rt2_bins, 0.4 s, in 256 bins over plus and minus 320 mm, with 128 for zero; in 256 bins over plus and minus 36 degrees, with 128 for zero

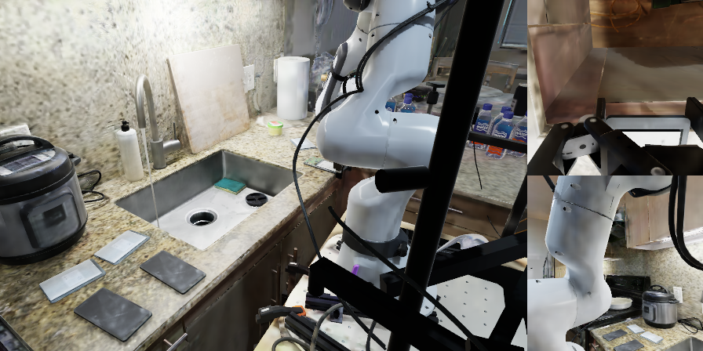R 189 -477 -5, 0 0 -100, 14 99 0, 76. Camera -89 639 577, 42 -78 -47, -88 -48 0

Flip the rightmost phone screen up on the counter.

0 128 128 133 128 128 128 80
